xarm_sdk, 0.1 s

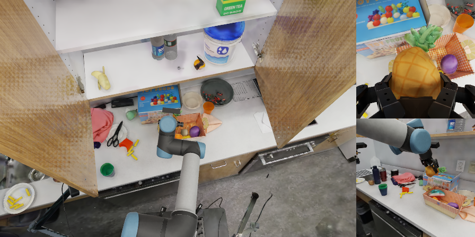R 576 -93 292, 44 -15 -88, -36 -93 -2, 68. Camera 6 17 1431, 46 -12 -88, -25 -97 0
arm.set_servo_cartesian([576.1, -92.7, 292.0, -178.8, -27.7, -21.6])
arm.set_gripper_position(678)

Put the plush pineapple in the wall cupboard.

arm.set_servo_cartesian([563.0, -37.5, 391.4, -178.6, -31.6, -13.7])
arm.set_gripper_position(278)
